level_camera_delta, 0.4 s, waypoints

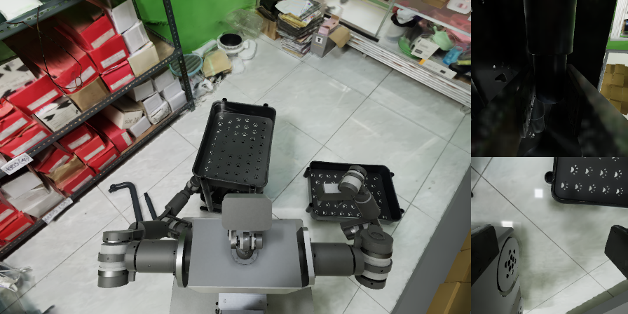R 425 1102 423, -2 100 1, 100 2 2, 86. L 2 1340 609, 80 52 30, 49 -85 16, 21. Camera 1430, 0 86 52, 100 0 0

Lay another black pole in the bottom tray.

R500500500 L499522503495498507489
